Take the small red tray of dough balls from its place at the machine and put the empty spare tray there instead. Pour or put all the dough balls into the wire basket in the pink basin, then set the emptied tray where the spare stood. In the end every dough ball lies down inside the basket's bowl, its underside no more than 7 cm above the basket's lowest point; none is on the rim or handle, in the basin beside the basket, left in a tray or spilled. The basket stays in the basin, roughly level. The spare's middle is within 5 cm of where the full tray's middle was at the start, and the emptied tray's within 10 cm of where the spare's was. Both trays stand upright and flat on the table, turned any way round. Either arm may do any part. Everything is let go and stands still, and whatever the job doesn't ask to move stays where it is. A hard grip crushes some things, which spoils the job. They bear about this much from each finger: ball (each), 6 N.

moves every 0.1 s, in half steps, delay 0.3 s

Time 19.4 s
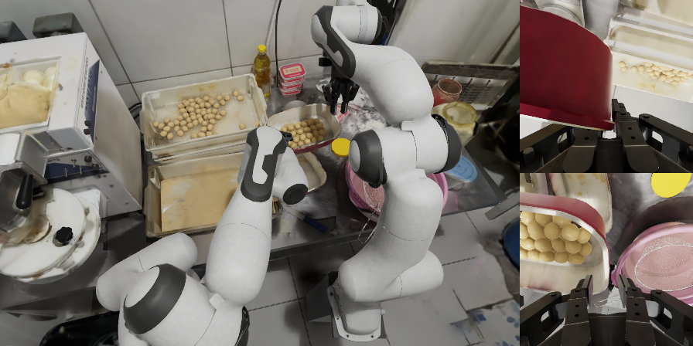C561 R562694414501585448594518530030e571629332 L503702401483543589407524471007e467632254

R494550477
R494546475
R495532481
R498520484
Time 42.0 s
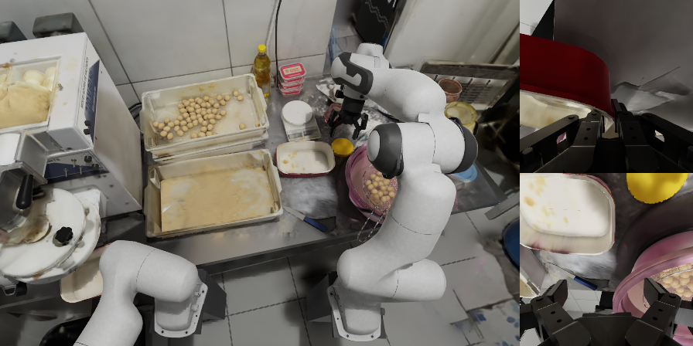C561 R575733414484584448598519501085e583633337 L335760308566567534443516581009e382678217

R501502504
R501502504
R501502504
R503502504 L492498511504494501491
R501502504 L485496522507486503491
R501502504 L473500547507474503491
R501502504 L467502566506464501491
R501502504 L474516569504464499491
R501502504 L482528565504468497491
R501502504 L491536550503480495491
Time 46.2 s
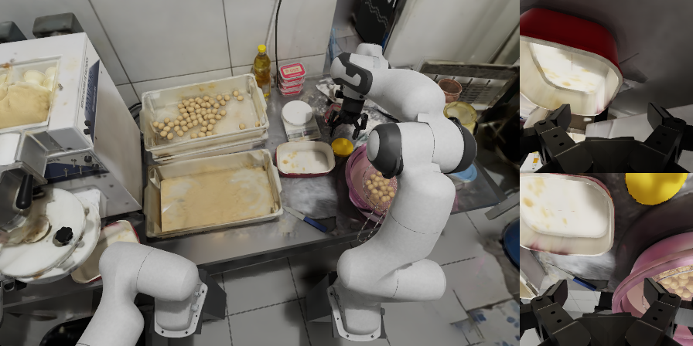C561 R575733414485584448598519502085e582634337 L328755318555567550425512565085e384676216

L501498504
L499498506
L499500504
L499500504
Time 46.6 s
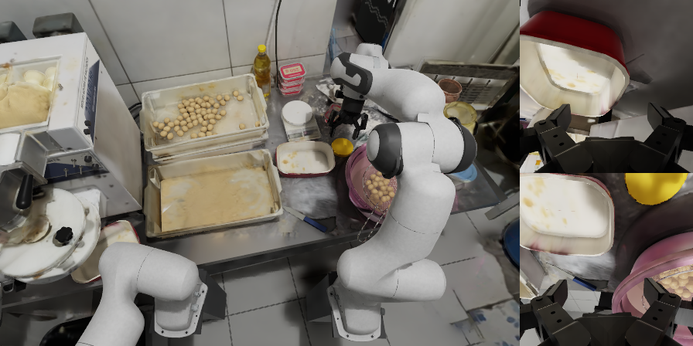C561 R575733414485584448598519502085e582634337 L329754317555567549426512566085e385675216

L499502504
L498502502
L498502502
L498502502
L498502502
L498502502
L498502502
L498502502
L498502502
L498502502
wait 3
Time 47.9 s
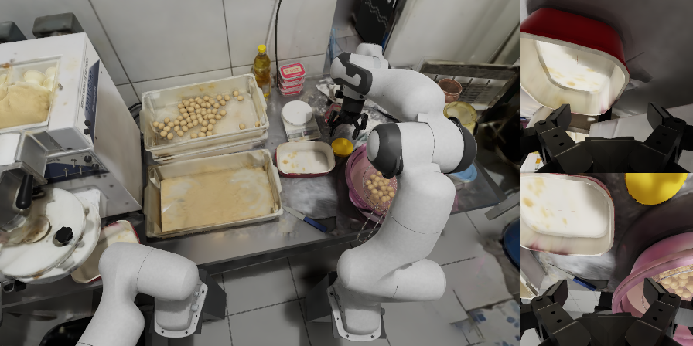C561 R575733414485584448598519502085e582634337 L329754317555567550426512566085e385675216

L496500501
L496500501
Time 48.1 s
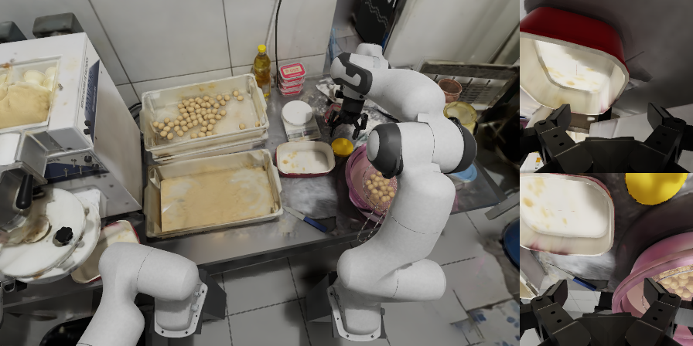C561 R575733414485584448598519502085e582634337 L330754318555566550426512566085e385675216

done
